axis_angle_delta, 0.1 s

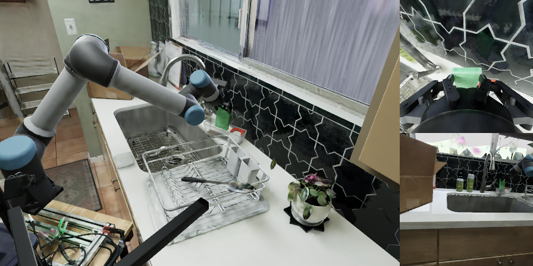R 655 -558 151, 64 -22 -74, -33 -94 0, 63. Camera -484 -805 703, 82 26 -51, 31 -95 0

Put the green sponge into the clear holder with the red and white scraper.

position: 0.1 0.3 -1.6; rotation: 0.48 0.19 0.86 0.3; gripper: 2.3
